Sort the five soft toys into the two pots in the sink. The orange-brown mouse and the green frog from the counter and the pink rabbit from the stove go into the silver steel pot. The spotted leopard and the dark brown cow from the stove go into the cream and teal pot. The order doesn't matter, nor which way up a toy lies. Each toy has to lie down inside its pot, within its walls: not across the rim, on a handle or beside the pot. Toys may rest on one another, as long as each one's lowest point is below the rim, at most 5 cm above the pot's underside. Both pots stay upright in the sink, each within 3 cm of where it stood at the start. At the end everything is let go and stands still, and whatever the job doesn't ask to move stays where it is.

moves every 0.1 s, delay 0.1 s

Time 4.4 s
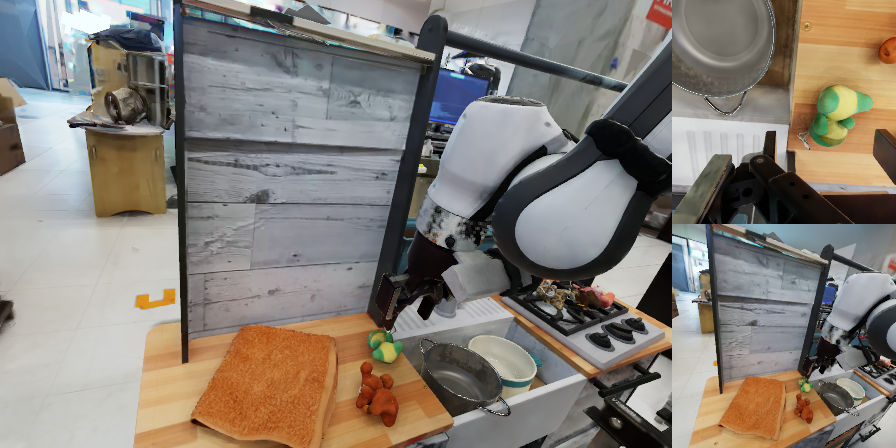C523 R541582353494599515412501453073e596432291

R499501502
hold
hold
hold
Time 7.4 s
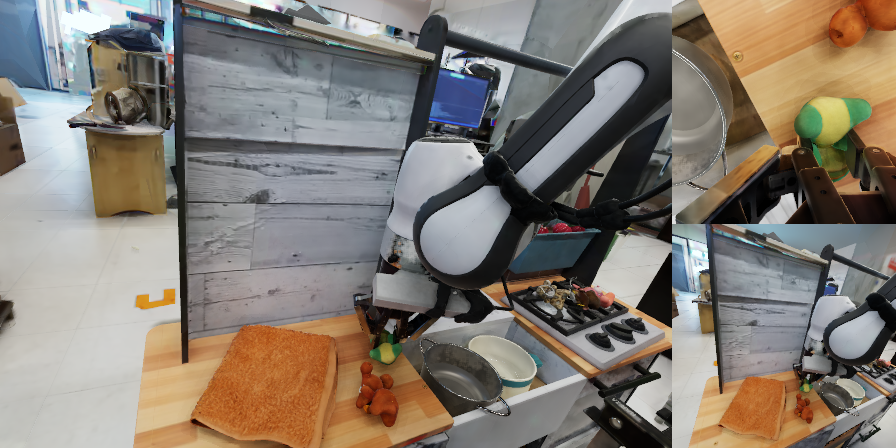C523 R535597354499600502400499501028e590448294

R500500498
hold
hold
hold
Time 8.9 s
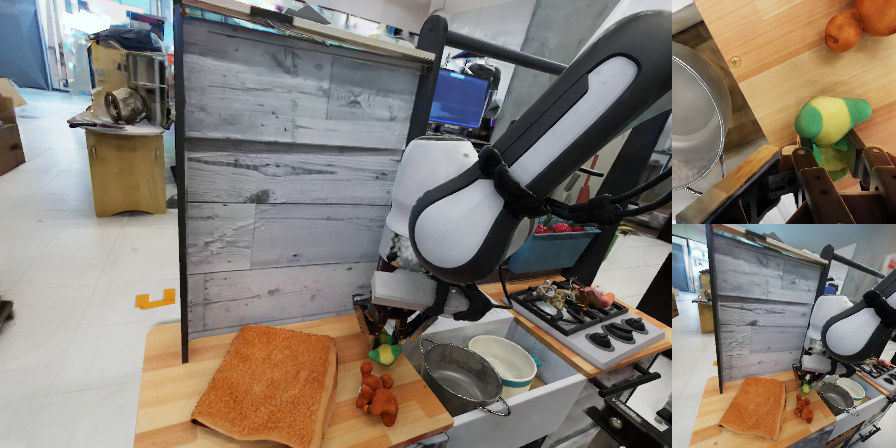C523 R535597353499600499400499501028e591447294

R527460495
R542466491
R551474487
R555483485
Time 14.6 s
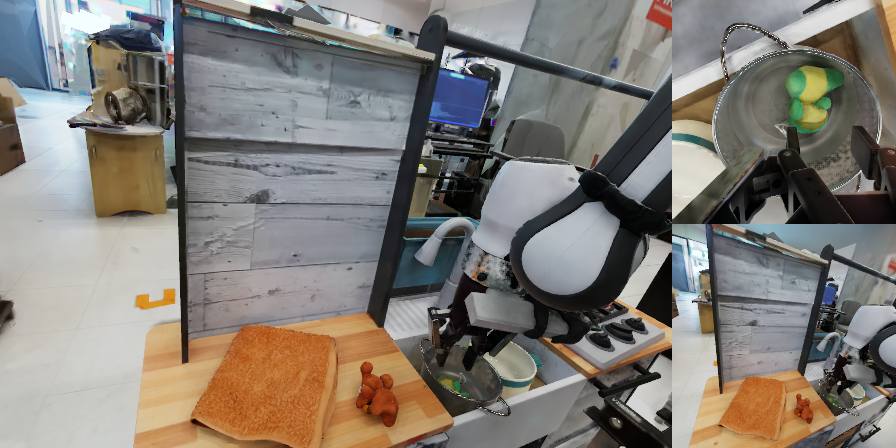C523 R564595350497600501400497501044e603437298

R473472475499499497505
R469478474499499497509
R466482473499499497505
R466484475499499497509
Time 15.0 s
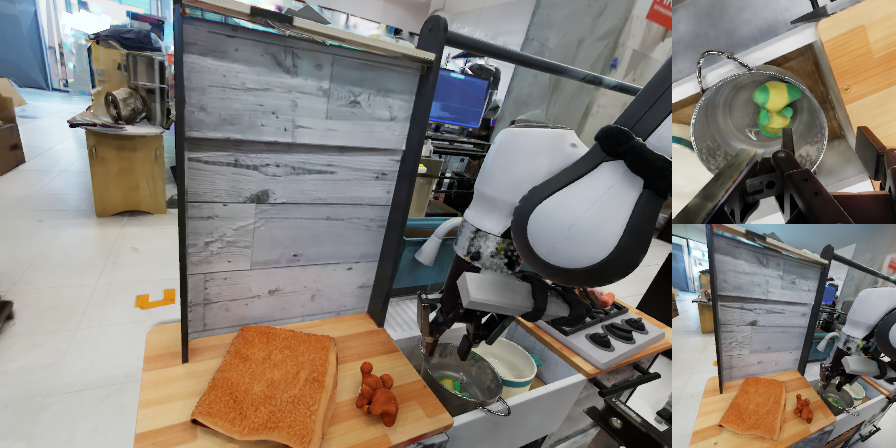C523 R556588344497600500400497499052e600431294

R466485476499500498505
R466486477499500498509
R466488477499500498505
R477492484499501498505
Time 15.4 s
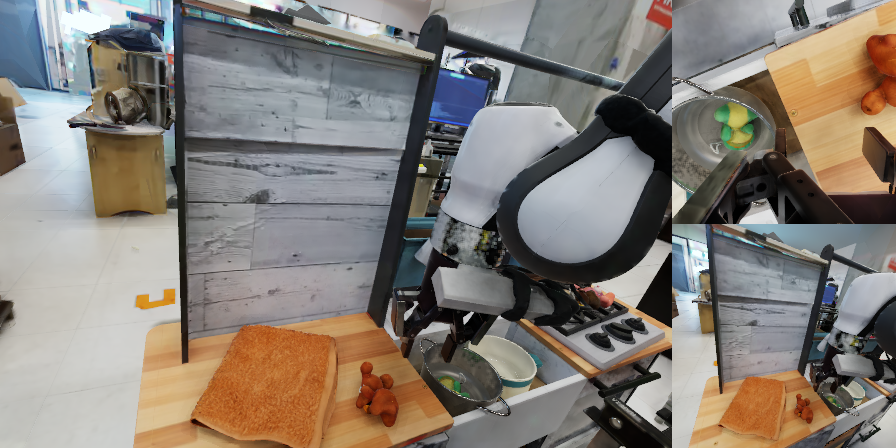C523 R545584337498600500400498497063e595428289

R478493485499501498505
R480494487499501498505
R479494487
R483496491
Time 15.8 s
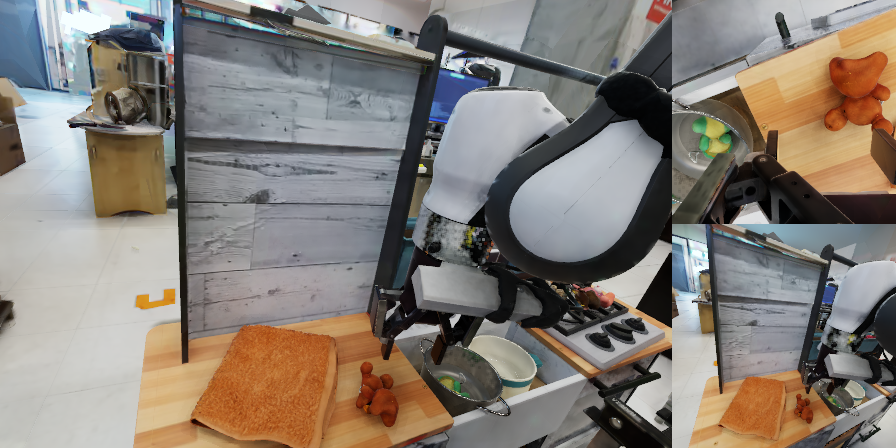C523 R538582333498600500400498495070e592426286

R484496492
R486497494
R486498495
R486498496
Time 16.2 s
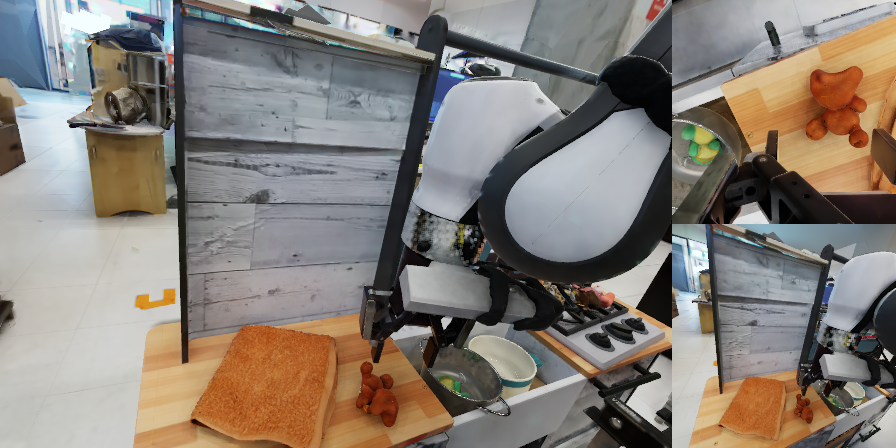C523 R534580329498600500400498495070e590426284

R486498496
R486498496
R486498496
R487499497
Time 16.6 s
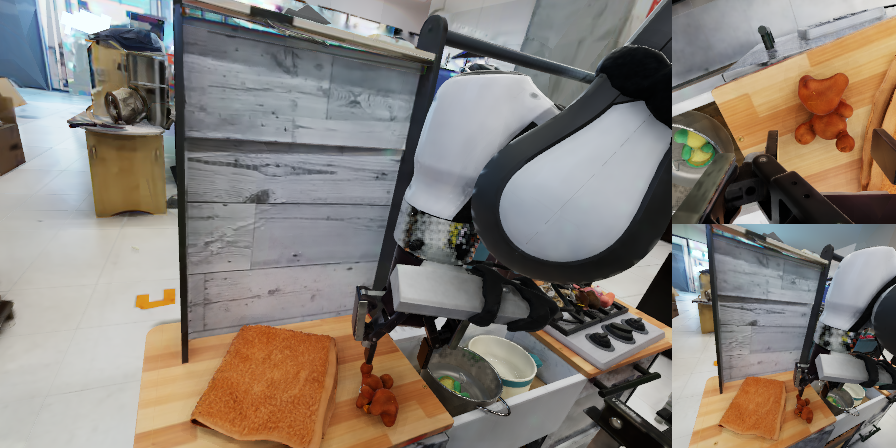C523 R532580328498600500400498495070e589425283

R490499498
R492500500
R494500501
R495500501
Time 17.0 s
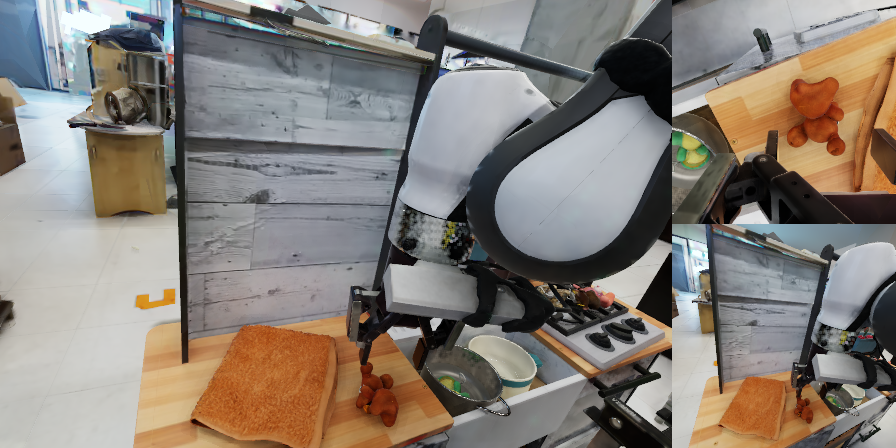C523 R530579327498600500400498495070e588425282

R495501501
R495501501
R495501501
R496502502
R499503502
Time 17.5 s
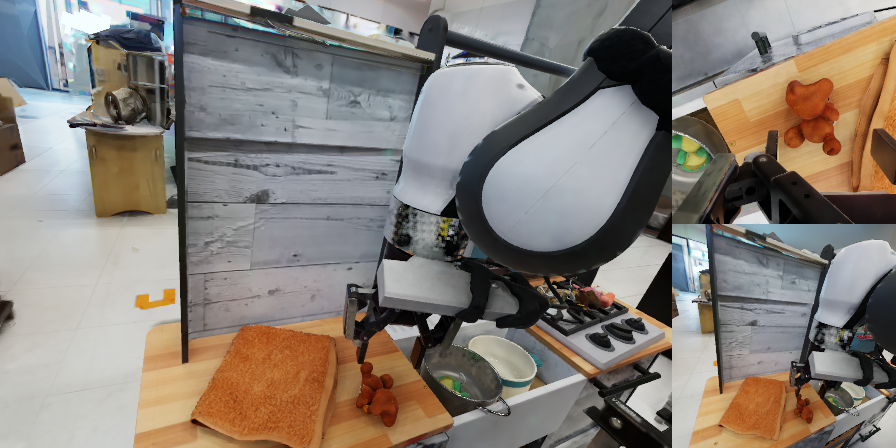C523 R529579327499600499400499497070e588425282

R501504503
R502504502
R501504502
R500503501
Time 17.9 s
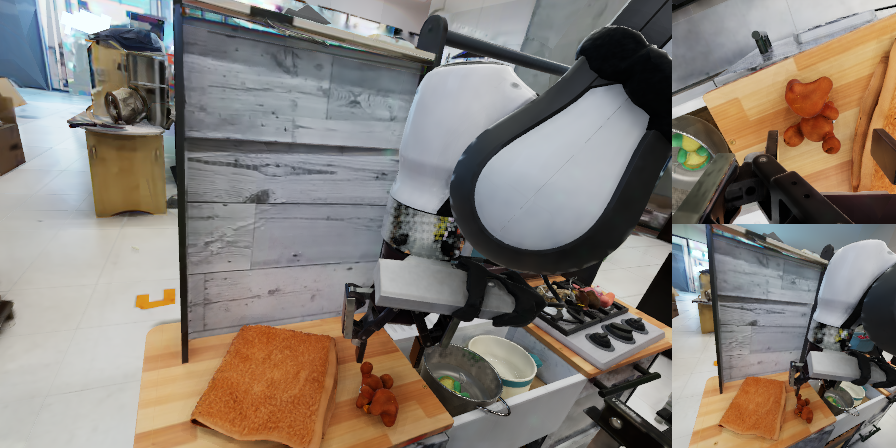C523 R529579327500600499400500497070e587426281

hold
hold
hold
hold
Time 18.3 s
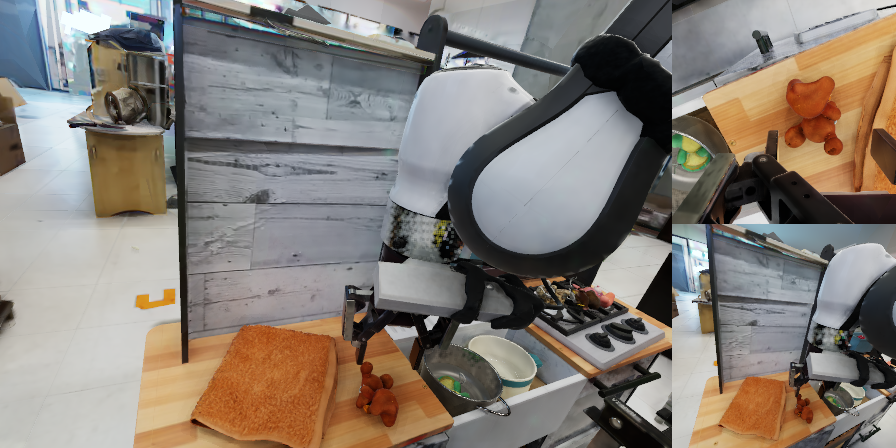C523 R529580327500600499400500497070e587427282

hold
R499509502500496500500
R499520504500494500500
R499529504500493500500
R499533504500494501500
R499532505501494501500
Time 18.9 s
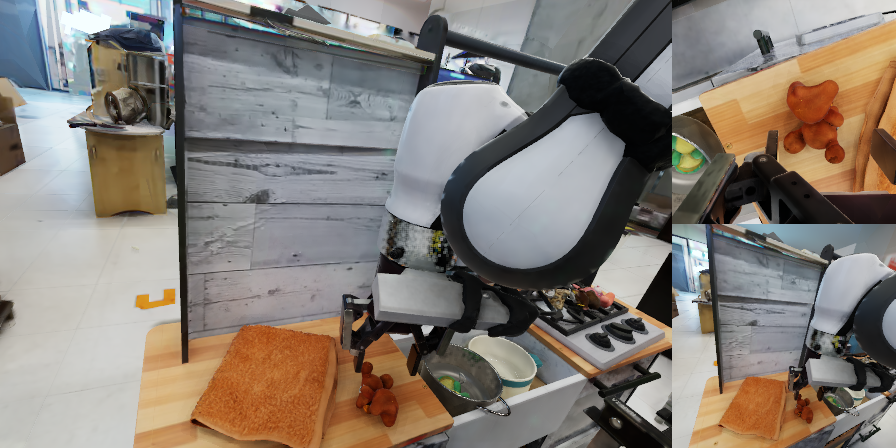C523 R529584327501600498400500493070e586429283

R498522506502496501500
R498518506502497501500
R497514506502497501500
R497512505502498501500
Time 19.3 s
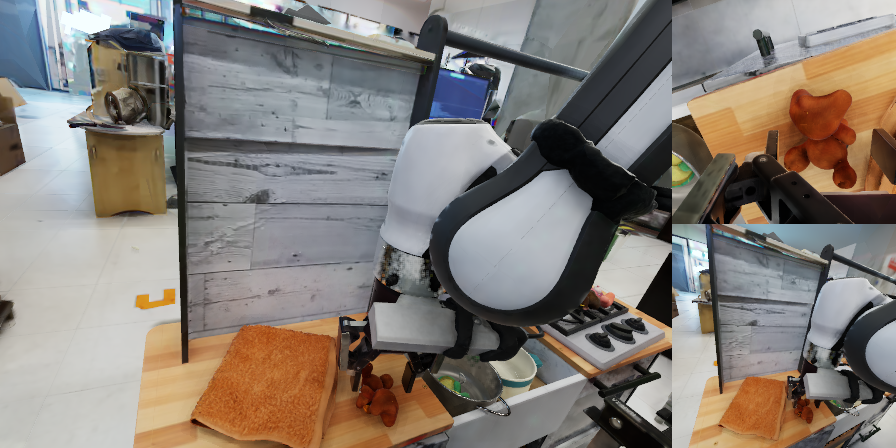C523 R529591327501600498400500491070e584435285

R498512505502498501500
R498512505
R499511505
R499511504502498501500
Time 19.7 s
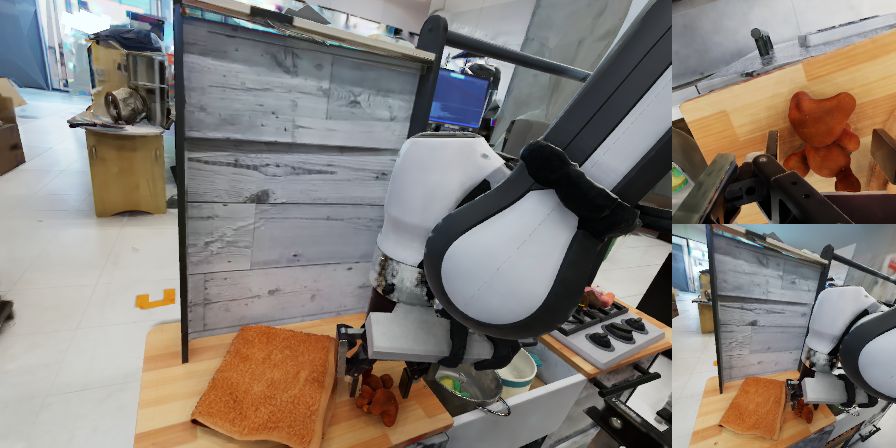C523 R529594328500600498400500491070e584438285

R499509504502498501500
R498506504502498501460
R498503504502498501460
R498501504502498501460
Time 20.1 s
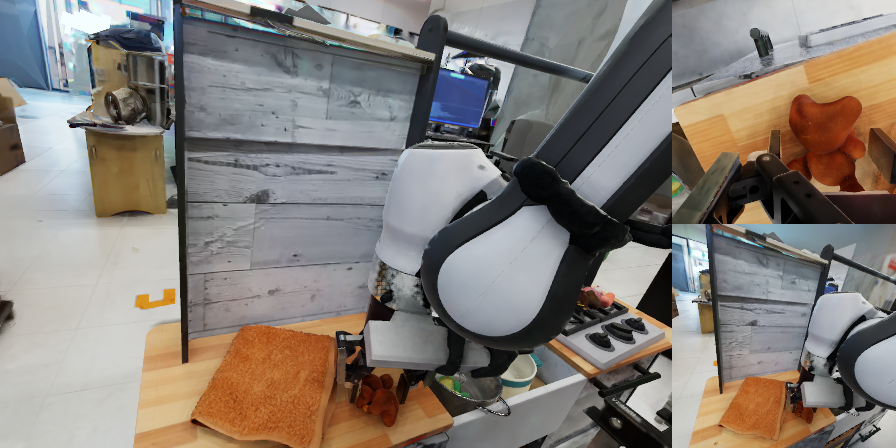C523 R529597328500600498400500491062e583440286

R499501504502498501460
R499501504502498501460
R500501503501499501462
R500501501501499500471
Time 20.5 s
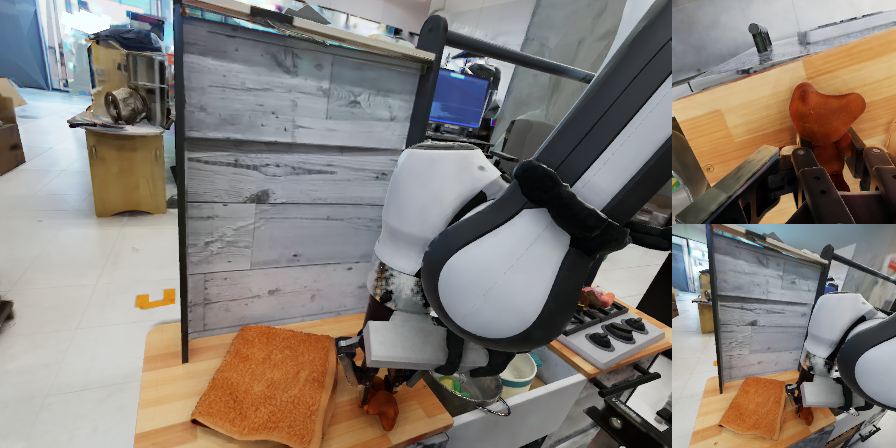C523 R529597328500600499401500489027e583440286

R501501501500500500472
R501500500500500500472
R500500500500501500472
hold
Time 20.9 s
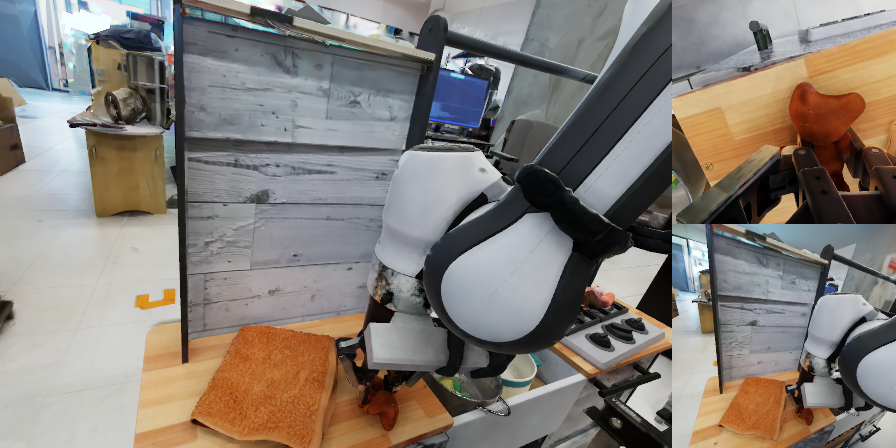C523 R529597329500600499401500488027e583440286

hold
hold
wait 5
R501488500
R502476501
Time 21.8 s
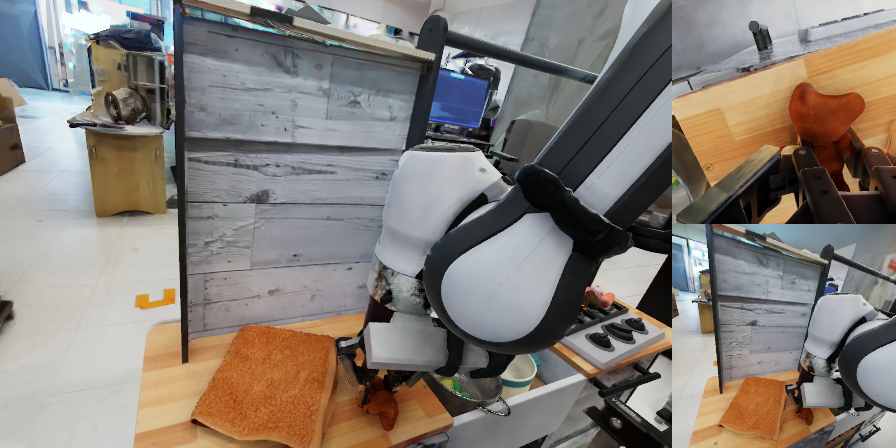C523 R529597329500600500401500489027e583440286

R511469506500497500490
R522463510500494500490
R535467512499490499490
R544472512498487499490
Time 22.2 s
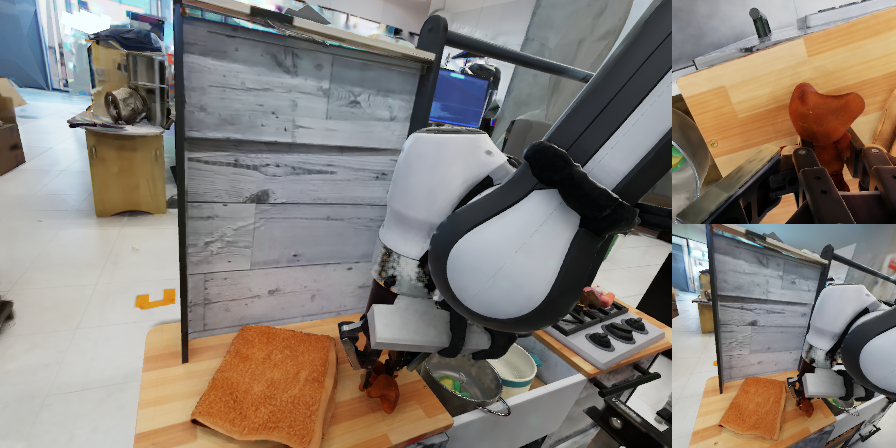C523 R530592333499600502401499488027e585437286

R547479511497485499490
R546484509497484499490
R544488509497484500490
R542490509498484500490
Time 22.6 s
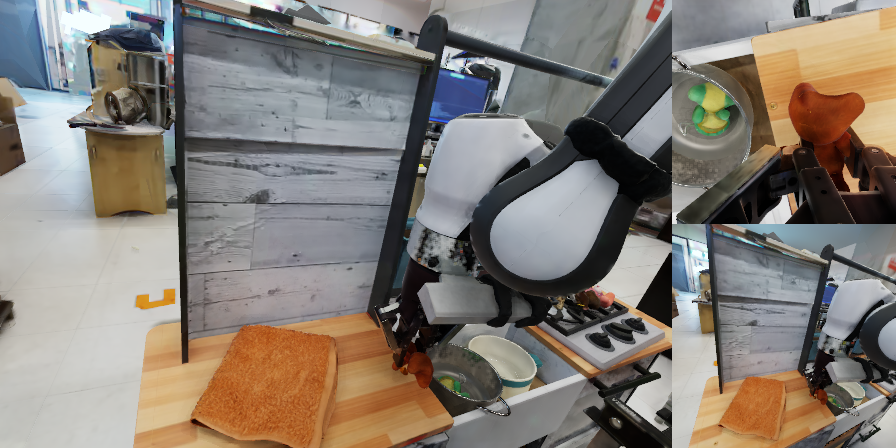C523 R542588340500600501403500476027e593433290

R540491509498483500490
R539492510498483501490
R538494511498483501490
R538495512499484501490
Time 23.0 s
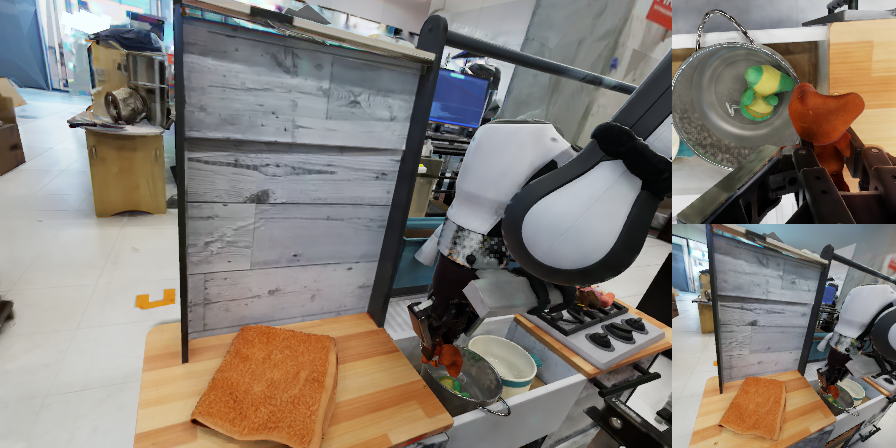C523 R556589346501600500408501462027e602432295

R538498512499484501490
R536501512499484501490
R533509510498483501490
R530516510498483502490
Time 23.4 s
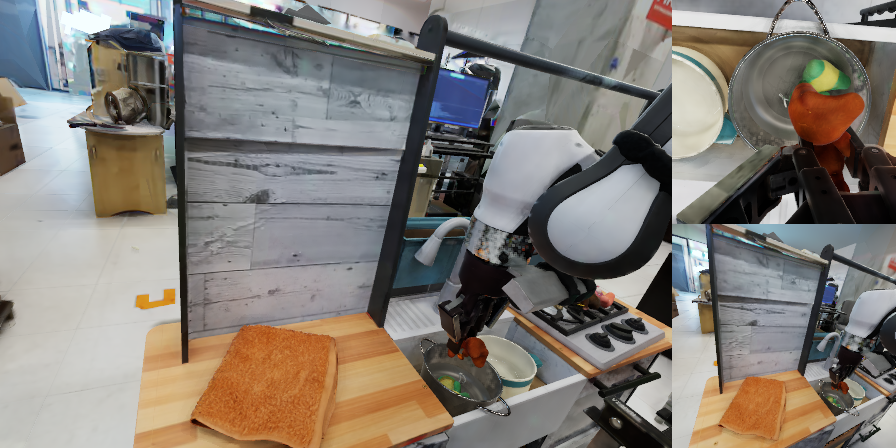C523 R567589352501600501412502452027e608433298

R519524506499487502490
R508528504499491502490
R499529502499494502490
R495521502500495502490
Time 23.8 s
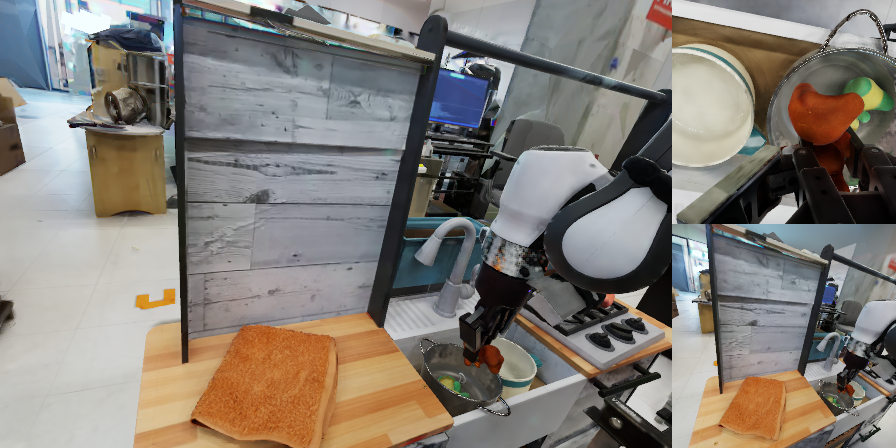C523 R575595353501600499417500444027e613437301

R495517503500496501490
R496514504500496501490
R497512504501496501490
R497511503501496501490
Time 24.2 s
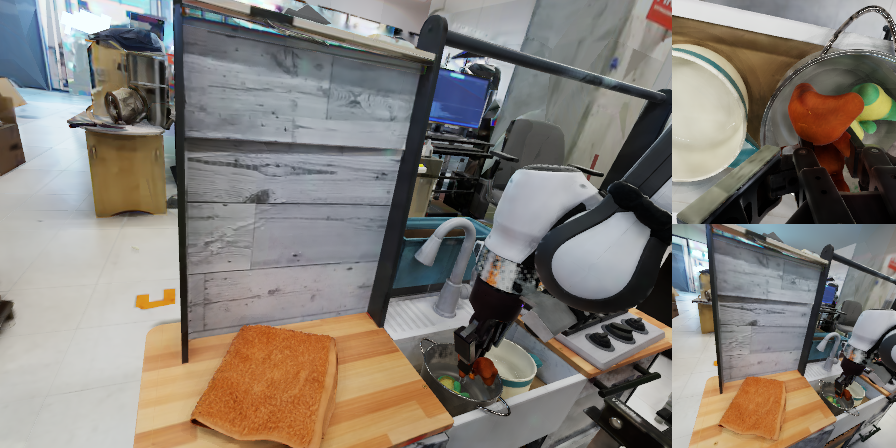C523 R574602353500600499418499443027e612442303

R498510503501496500490
R499510503500496500490
R499510503501496500490
R499509503501497500490
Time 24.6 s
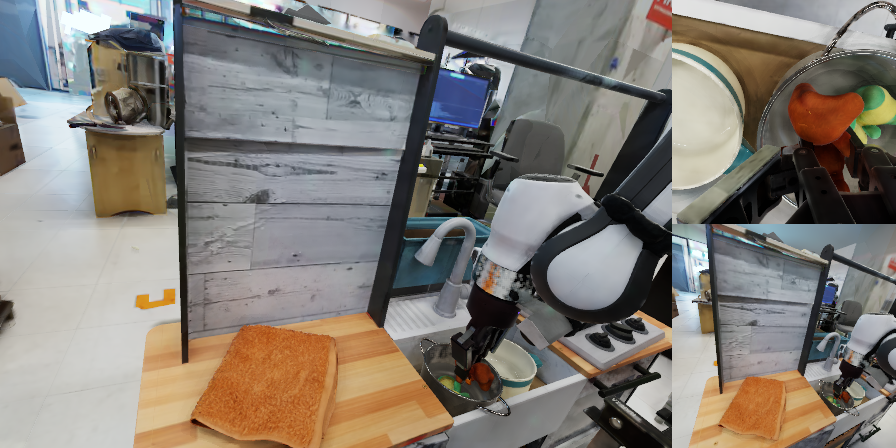C523 R574604353500600499418499443027e612445304

R499506503501497500517
R499503503501497500517
R498500503501496499517
R498499503501496499509
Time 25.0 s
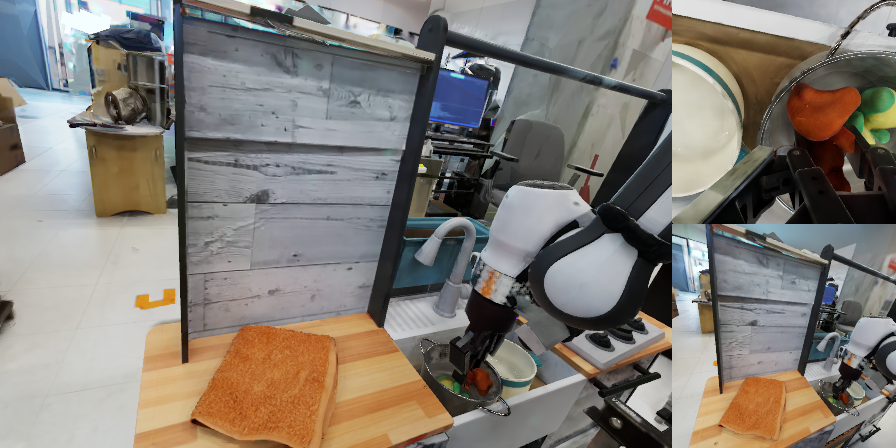C523 R574606353499600499418499443038e612447304

R499499502501496499500
R499499502500497499500
hold
hold
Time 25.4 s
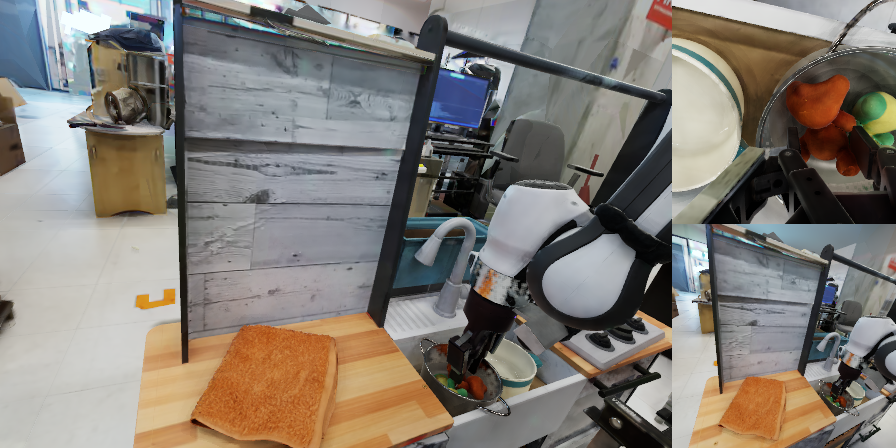C523 R574606354500600500419499441043e611447304

hold
hold
hold
hold
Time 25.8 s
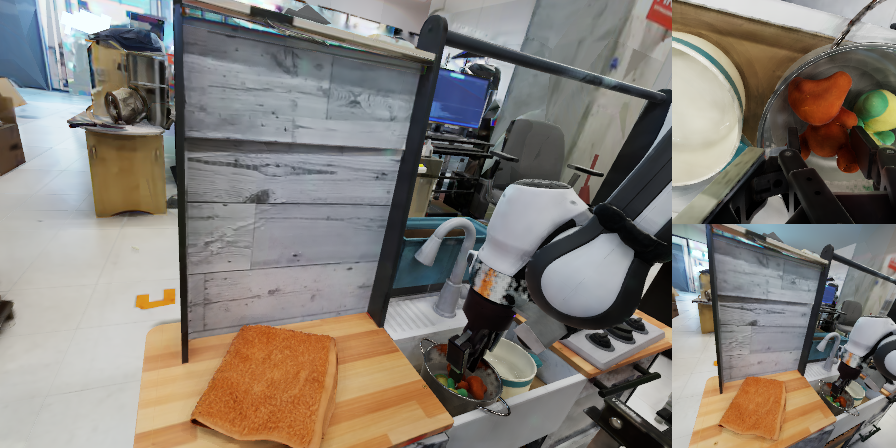C523 R574606354500600500420500440043e611447304

hold
hold
hold
hold
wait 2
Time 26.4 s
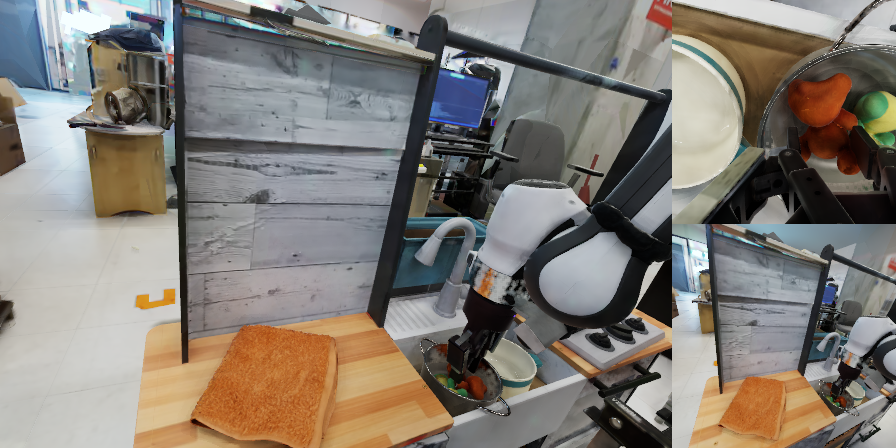C523 R574606354500600499419500441043e611447304

hold
R500487499
R500474499
R502461501
R506450500500499501500
R515449502
